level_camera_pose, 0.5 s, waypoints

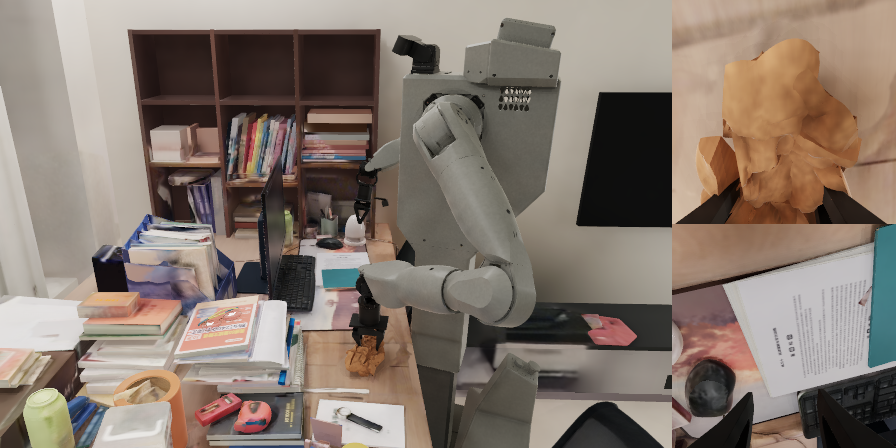R 98 683 1918, -15 98 -15, -13 -17 -98, 40. L 94 809 1197, 2 100 0, 98 -2 -19, 41. Camera 849, 0 34 94, 100 0 0
R525671729485598485487483402040 L523702549502600500598498481041

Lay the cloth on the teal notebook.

R525671729485598485486483402039 L522692550500600501598500480000
